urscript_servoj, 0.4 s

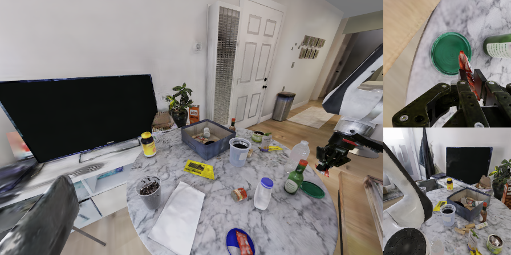R joints -7 2 -38 -164 47 145 -39, 226 -159 108, 13 41 -90, 75 56 36, 16. Camera 331 531 529, 65 -61 -45, -69 -72 -3
servoj([-0.1230, 0.0272, -0.6621, -2.8672, 0.8227, 2.5376, -0.6843])
rq_move(209)

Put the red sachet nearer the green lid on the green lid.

servoj([-0.0950, 0.1071, -0.6261, -2.8656, 0.9598, 2.5667, -0.7740])
rq_move(254)
